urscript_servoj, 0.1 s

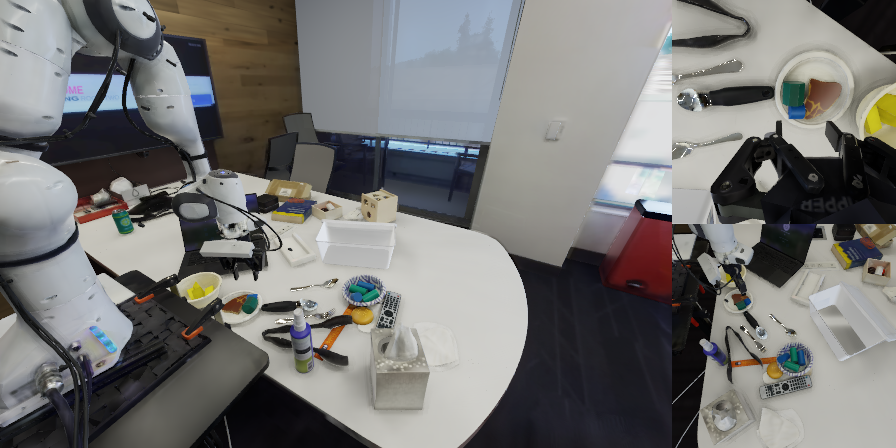R joints 9 29 0 -150 58 180 -77, 373 -15 116, 0 1 -100, -46 89 0, 60. Camera -55 -627 654, 75 47 -46, 52 -85 -2
servoj([0.1608, 0.5050, -0.0081, -2.6140, 1.0086, 3.1393, -1.3485])
rq_move(82)

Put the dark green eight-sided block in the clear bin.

servoj([-0.1185, 0.6187, 0.2180, -2.5919, 1.0776, 3.2895, -1.5066])
rq_move(79)
